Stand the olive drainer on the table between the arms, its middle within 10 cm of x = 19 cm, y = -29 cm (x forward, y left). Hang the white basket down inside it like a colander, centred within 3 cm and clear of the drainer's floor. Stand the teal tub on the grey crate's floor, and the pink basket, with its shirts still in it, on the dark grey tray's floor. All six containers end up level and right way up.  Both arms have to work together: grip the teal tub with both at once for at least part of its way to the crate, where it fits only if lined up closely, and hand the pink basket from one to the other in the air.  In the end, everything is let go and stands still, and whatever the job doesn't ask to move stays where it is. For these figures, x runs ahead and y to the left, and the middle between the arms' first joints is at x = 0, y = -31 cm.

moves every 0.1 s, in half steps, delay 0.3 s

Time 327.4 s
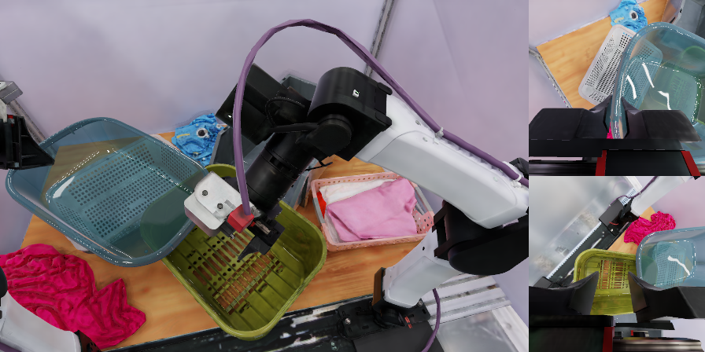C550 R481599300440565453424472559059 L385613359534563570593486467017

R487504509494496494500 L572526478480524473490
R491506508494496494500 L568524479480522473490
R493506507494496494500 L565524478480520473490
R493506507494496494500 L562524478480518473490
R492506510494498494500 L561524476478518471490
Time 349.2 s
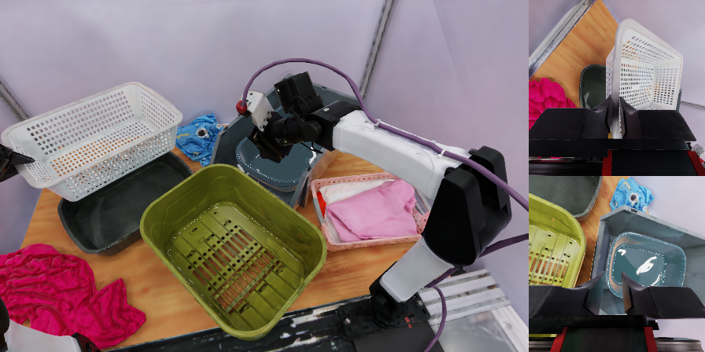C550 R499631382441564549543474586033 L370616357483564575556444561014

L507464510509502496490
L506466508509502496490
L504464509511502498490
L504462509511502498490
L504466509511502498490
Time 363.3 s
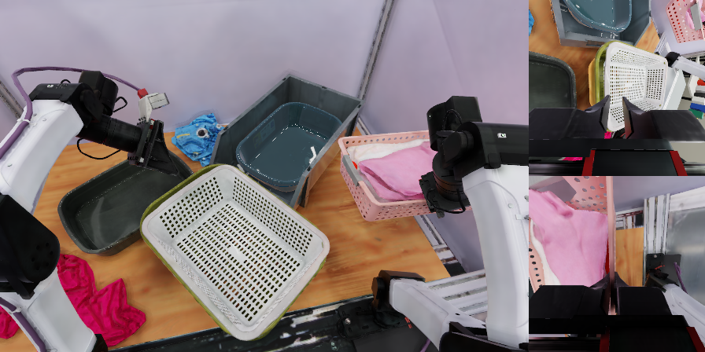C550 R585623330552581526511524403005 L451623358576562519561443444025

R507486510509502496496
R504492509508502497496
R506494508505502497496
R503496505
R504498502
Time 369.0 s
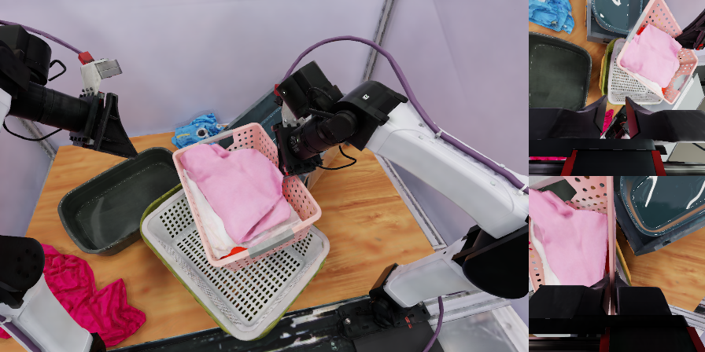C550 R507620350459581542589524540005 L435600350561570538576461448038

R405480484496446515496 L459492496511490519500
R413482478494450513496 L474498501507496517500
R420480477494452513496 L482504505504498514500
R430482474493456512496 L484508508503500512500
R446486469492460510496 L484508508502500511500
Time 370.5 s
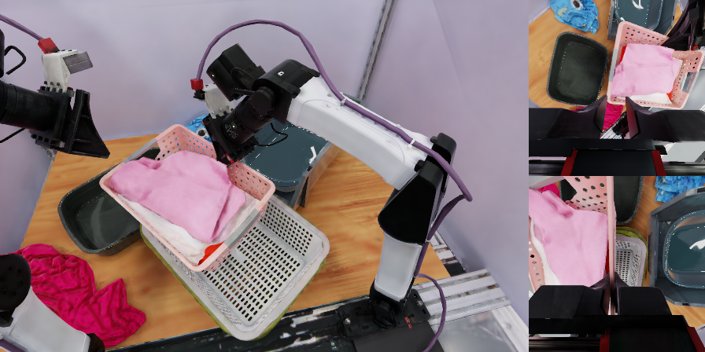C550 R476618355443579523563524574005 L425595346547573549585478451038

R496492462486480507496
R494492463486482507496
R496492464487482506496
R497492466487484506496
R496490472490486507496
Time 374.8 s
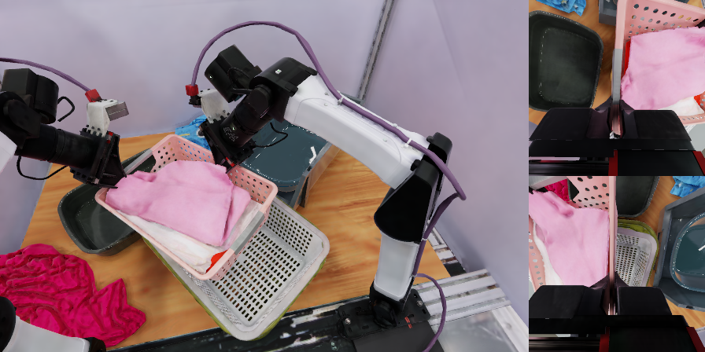C550 R476619350442580513556528578005 L430617344549577541581476447010

R528528498499502481500 L508486509506502494491
R543552500498506468500 L514472514511502488491
R548566499494508463500 L514470514512502489491
R548566499494508463500 L514470514512502489491
R549534506494506466500 L513472513512502489491
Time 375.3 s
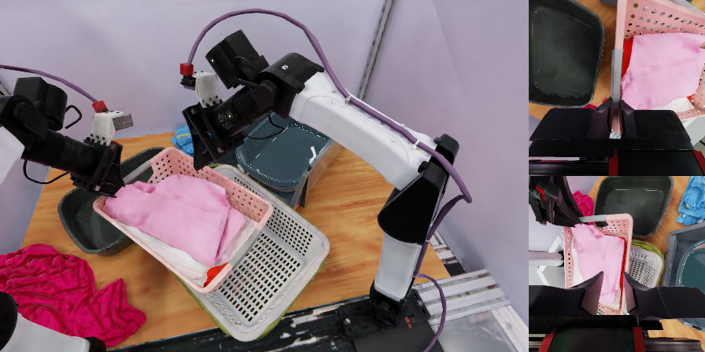C550 R468610351427567511546537581040 L428622341544583534583476450010

R551502512493506468500 L512476511511502491491
R544486512494504473500 L509484506507500493491
R545468506494504480500 L506490501
R553468503493506483500 L502494499
R550478500491506482500 L501494497
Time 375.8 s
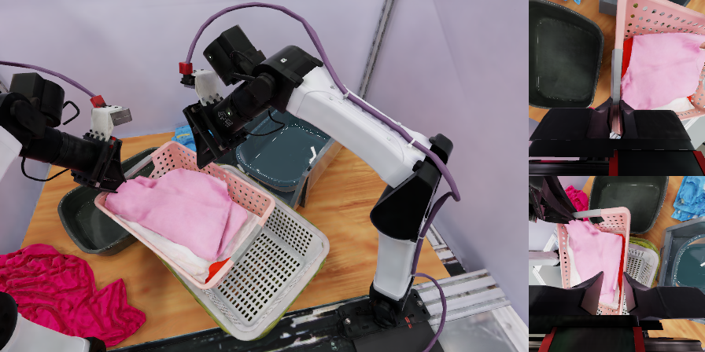C550 R469607352430571513549533581040 L429620343547580537582476448010

R564490503492506484500 L498496497
R576508502488506482500 L499496496
R572526500484504479500 L499496496
R571520498488504482500 L499498496
R568510493491500487500
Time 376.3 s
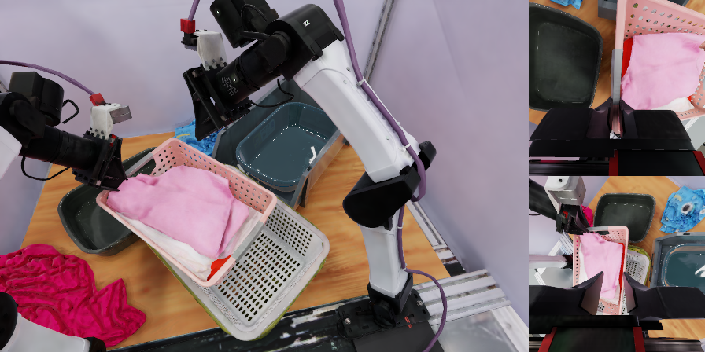C550 R472593355428567518549531581040 L430619344549579538581475448010

R564510491491500487500
R564508491492500488500 L498504501
R560508486491500487500 L498506501
R554510483489498488500 L498506501
R551512483489500488500 L498506501
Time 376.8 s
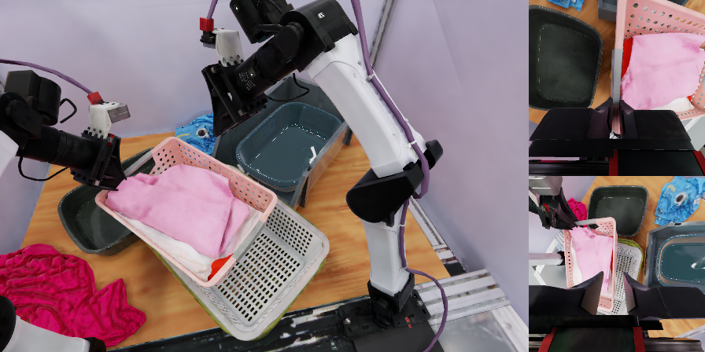C550 R480594359430569519552531580040 L430618343548578539582476448010

R550510486491500489500 L498506501
R549510487491500489500 L498504501
R546510482491500489500 L498504501
R541514478489500488500 L498504501
R535514477489500488500 L500504500
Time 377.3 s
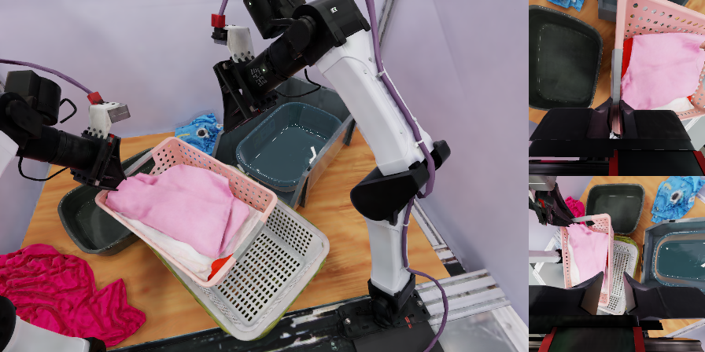C550 R484593361431569519552530580040 L430618343548578539582476448010

R532516476489500488500 L498504501
R532514479488500489500 L498504501
R532514479489500491500 L498504501
R528512481491502489500 L500504500
R521508484493502493500 L500504500
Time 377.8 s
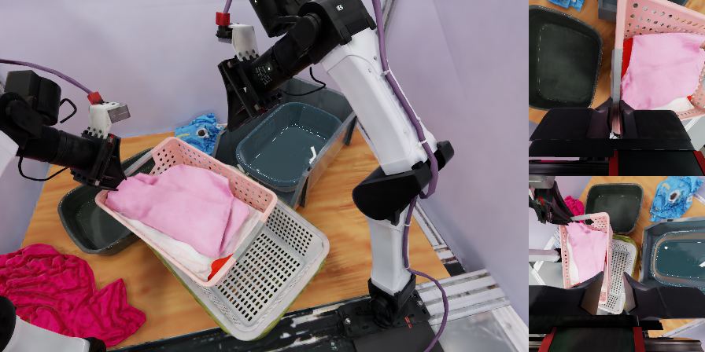C550 R486593361431570519552530580040 L430618343548578539582476448010

R513506487494500494500 L498504501
R507504496 L497504499
L497504499
R498500504
R494502506
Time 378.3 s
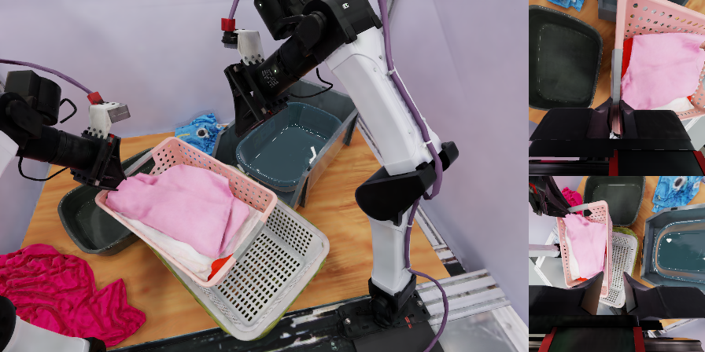C550 R489594358434573516553532579040 L430618343548578539582476448010

R493506507
R493506507
R494506506
R494506506
R494506506
R494506506
R494506506 L490478499498496501491
R496504505 L483454499498492501491
R498502504 L461448499498480501491
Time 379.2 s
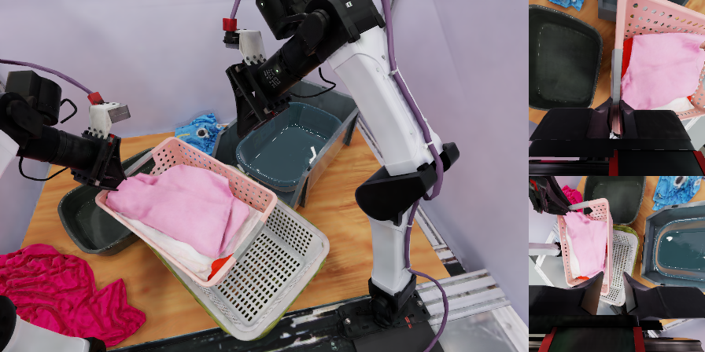C550 R490594357434573515553531579040 L430618343548578539582476448010

R498502504 L438452498502468499491
L420472488499454498491
L412484487497448499491
R501494497 L416486486500444500491
R501492497 L421486485501444502491
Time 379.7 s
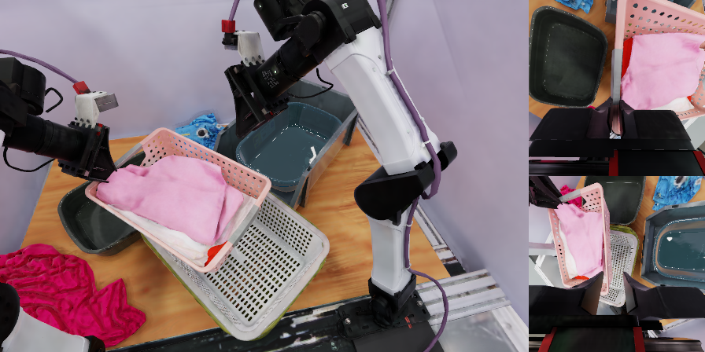C550 R490595358434574515554532578040 L425613344545579542586475455010

R501492497 L425486488503442501491
R501492497 L426484494507442503491
R501496497 L427484498507442503491
R502500496 L428484500508440504491
L431482505509440503491
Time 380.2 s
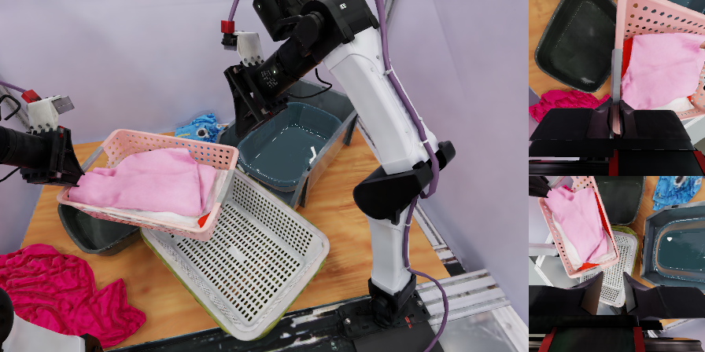C550 R489595358434574515553532578040 L409614342531581550595472486010

L434482505511438505491
L436480509511438505491
L438478512512438507491
L439484517513436508491
L440490518514436510491
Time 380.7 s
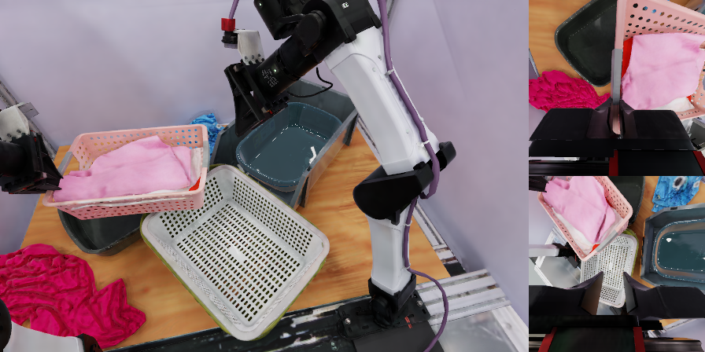C550 R489594358434573516553531579040 L398616341514583554594472519010

L443510519515438512491
L445522525518442512491
L450538526519450514491
R502496499 L454538533522458514491
R502496499 L454534535522466519491
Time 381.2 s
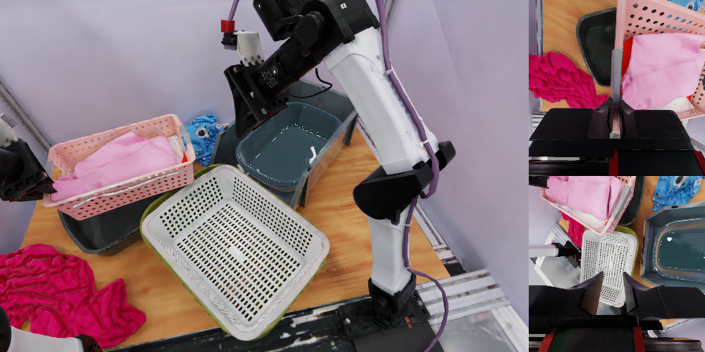C550 R489595358434574515554532578040 L392622340497586551583473550010

R502496499 L450524533520472523491
R502496499 L453516531518478524491
L462498537523482521491
L467486541526486521491
L470480542525488519491
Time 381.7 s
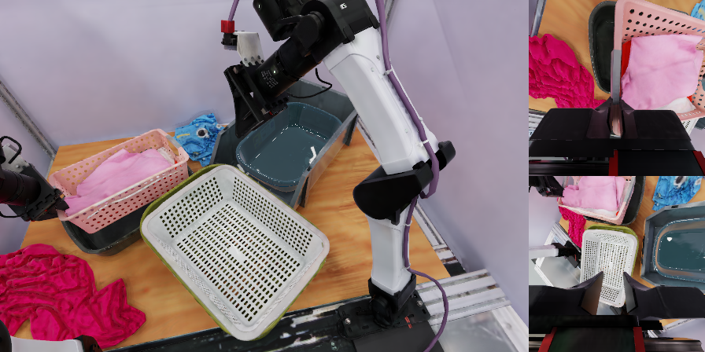C550 R489595358434574515554532578040 L389637339487588547570475567010

L472476538525490519491
L473474535524490518491
L473476535524490518491
L473476532523490516491
L474474534523492516491
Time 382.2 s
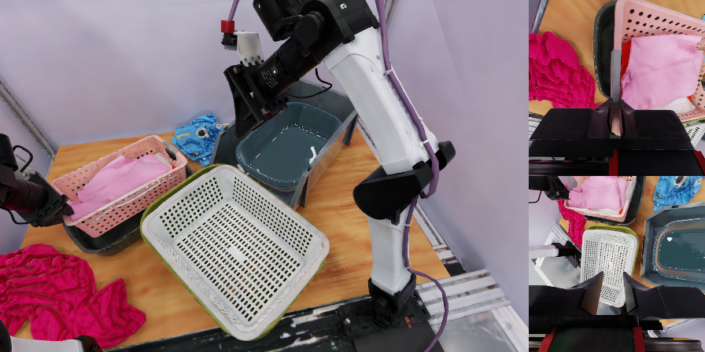C550 R489595358434574515553532578040 L387643340483587546567476570010

L476468533523492516491
L476464533523494516491
L476462533523494516491
L475462531521496517491
L477462530521496517491
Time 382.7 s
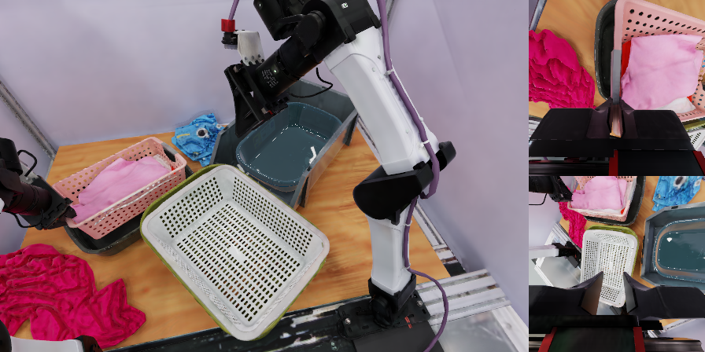C550 R489594358434573515553532578040 L387646340482587546565476572010

L477462530521496517491
L480462528520496516491
L482466524518496512491
L486476519513498508491
L490486514508498504491
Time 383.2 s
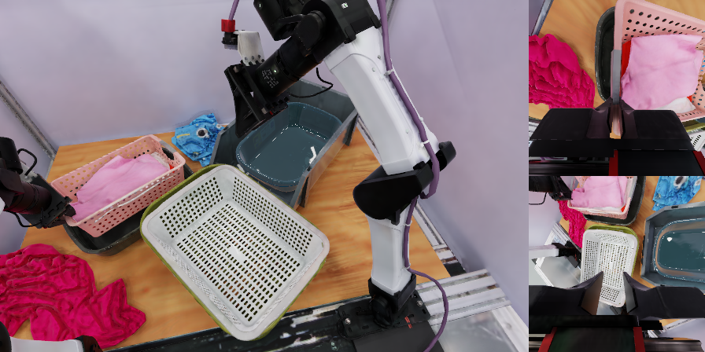C550 R489594358434574515553532578040 L386645342479585548565476572010

L496496508
L498498504
hold
hold
hold
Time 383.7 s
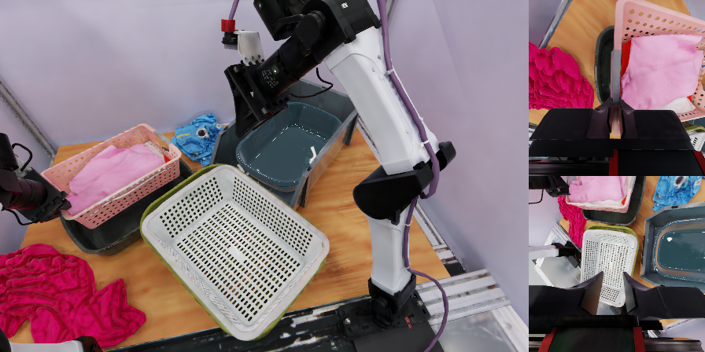C550 R489594358434574515553532578040 L384641344474581553566474571010

L501526504504502502491
L503552508508502504491
L504578509508504504491
L506586506506504506491
L499578510509504506491
L495572518510502508491
L491566518509502506491
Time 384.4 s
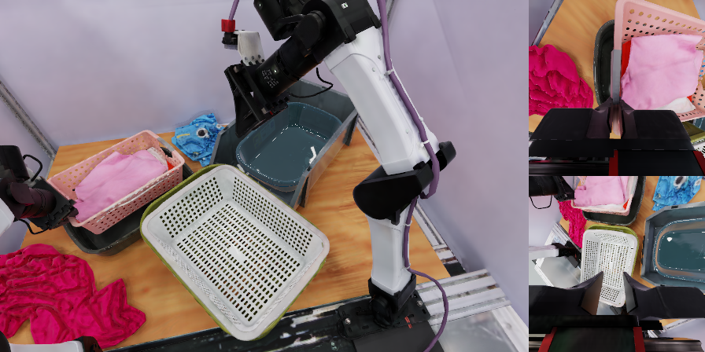C550 R489594358434574515553532578040 L385650344475580554566474570010

L491566518508502504491
L493550514
L494532509
L496514508
L498512504
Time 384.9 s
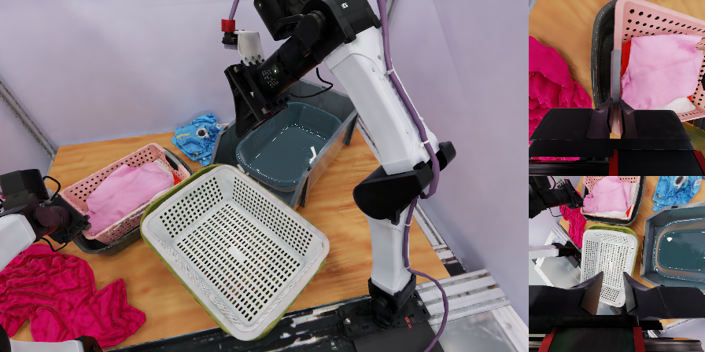C550 R489594358434574515553532578040 L385663344473578556567473569010

L499516498
L499518496
L501518494
L501514494
L502506496497502499514
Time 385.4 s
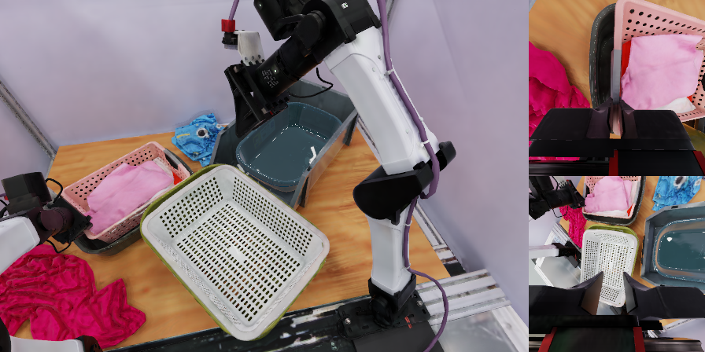C550 R489594358434574515553532578040 L384664346472576559567472568010

L502506496497502499511
L502506496497502499510
L504512485490500499500
L504516481487498499500
L504516481489500498500
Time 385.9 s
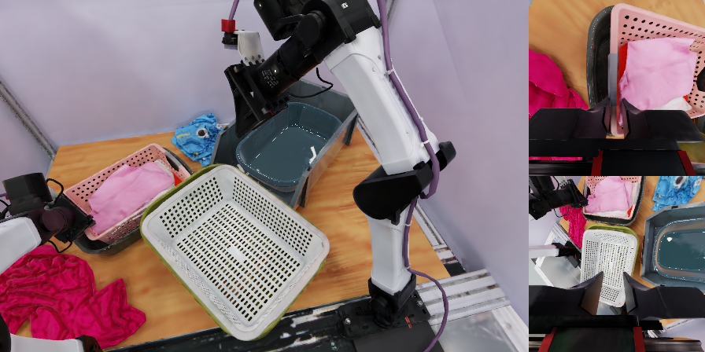C550 R489594358434574515553532578040 L384664348473574561568470567020

L495484474489498498500
L489450469490498499500
L488404472490500499500
L483358482
L488340489
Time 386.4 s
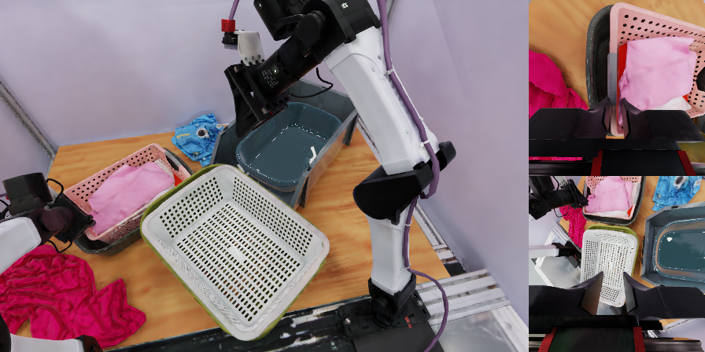C550 R489594358434574515553532578040 L385665347474576559568471568020

L499352484
L505412475494502499500
L508462468491500497500
L508496468489500498500
L503500476492500498500
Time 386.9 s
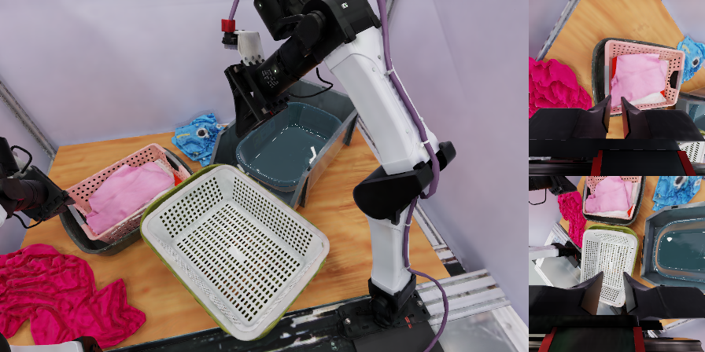C550 R489594358434574515553532578040 L382639348472574561568470567020

L497492485
L496488491
L496486493
L496484498
L496484501
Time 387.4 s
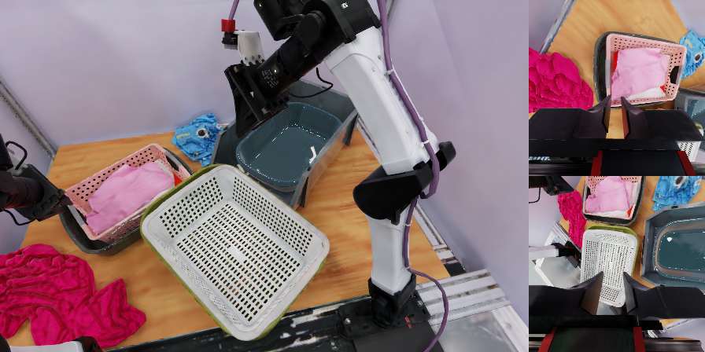C550 R489594358434574515553532578040 L383639345474578557567472569020

L495488503
L497494502
hold
hold
hold
